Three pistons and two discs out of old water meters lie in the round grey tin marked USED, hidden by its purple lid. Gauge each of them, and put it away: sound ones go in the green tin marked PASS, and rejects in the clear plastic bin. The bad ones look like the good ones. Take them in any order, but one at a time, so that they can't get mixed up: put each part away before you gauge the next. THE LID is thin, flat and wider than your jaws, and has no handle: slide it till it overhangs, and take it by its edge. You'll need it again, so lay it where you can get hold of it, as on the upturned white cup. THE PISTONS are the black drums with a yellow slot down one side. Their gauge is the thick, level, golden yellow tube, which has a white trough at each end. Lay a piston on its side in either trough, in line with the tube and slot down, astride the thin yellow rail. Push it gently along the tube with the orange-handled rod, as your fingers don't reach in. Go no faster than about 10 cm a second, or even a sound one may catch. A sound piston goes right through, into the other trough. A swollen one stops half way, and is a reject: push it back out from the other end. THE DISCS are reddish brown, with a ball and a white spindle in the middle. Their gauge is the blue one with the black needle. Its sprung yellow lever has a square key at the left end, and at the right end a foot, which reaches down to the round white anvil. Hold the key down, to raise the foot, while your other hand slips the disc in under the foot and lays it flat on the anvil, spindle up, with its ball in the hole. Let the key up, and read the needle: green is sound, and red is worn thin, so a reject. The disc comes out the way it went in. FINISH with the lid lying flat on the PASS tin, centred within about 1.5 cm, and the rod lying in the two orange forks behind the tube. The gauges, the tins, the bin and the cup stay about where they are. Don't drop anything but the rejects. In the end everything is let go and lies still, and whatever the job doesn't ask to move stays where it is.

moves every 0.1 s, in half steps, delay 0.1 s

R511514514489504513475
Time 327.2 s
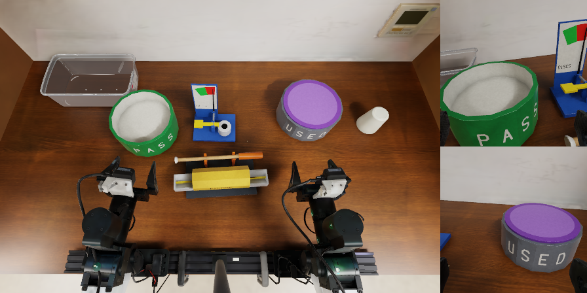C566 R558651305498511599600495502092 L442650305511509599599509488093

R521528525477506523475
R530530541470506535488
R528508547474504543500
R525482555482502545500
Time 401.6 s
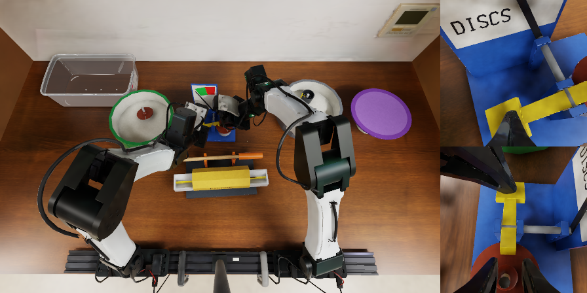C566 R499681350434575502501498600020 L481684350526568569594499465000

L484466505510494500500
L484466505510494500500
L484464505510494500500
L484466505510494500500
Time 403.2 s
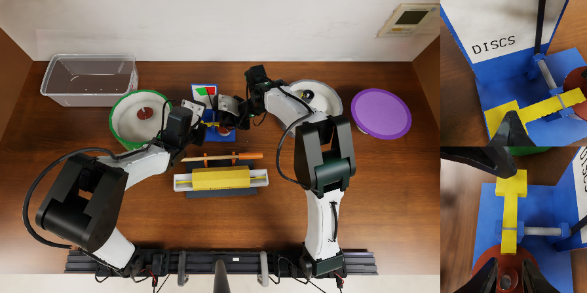C566 R499681350434575502501498600020 L480679349527564572594499465000

hold
hold
hold
R500500500500500500479 L500514502498500502500
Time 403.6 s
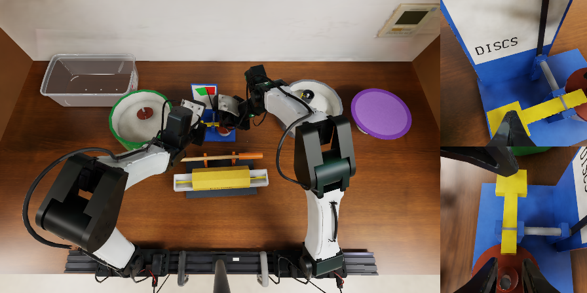C566 R499681350434575502501498600020 L480678350527564572594499466000

R500502500500500500479 L502528502494500502500
R500502500500500500493 L502540502490500504500
R500502498500500500493 L504552502488500505500
R500502498500500500493 L508558502486502505500
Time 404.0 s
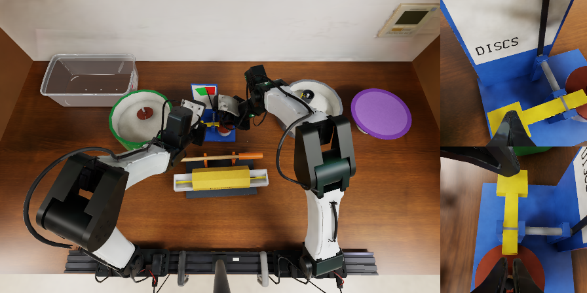C566 R499681350434575502501498600007 L480679350526564572594499466000

L512554503488502505500
L512540505492502504500
L514544503490504504500
L516546501490504504500
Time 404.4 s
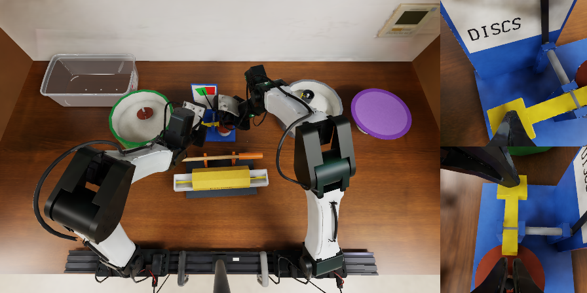C566 R499681350434575502501498600007 L480683350525567570594500466000

L516544499490504504500
R500500498 L516540497490504502500
L516536495490504502500
R502492498 L516534495492504502500
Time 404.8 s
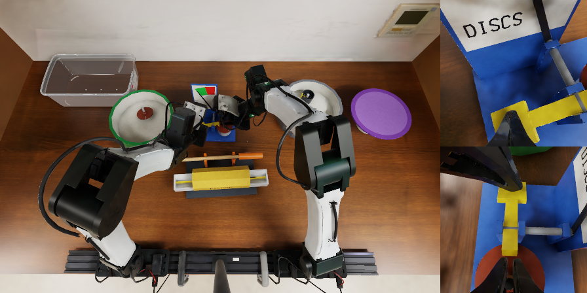C566 R499681350434575502501498600007 L480685351525567570594500467000

R500486498502500500493 L514534495492504502500
R500486498 L514534495492504502500
R500482498504500500493 L514528493492504502500
R502478500 L512518491494504502500
